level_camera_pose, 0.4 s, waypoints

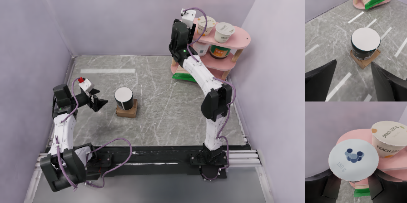R 185 555 756, 38 2 92, 92 -1 -38, 53. L -244 735 464, 72 26 65, 67 -2 -74, 79. Camera 949, 2 86 51, 100 -3 0
R546639439538502592592499462053 L439684366572526565567498426079

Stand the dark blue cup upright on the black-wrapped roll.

R521642405498501600600500502049 L439684366572526565568498426080
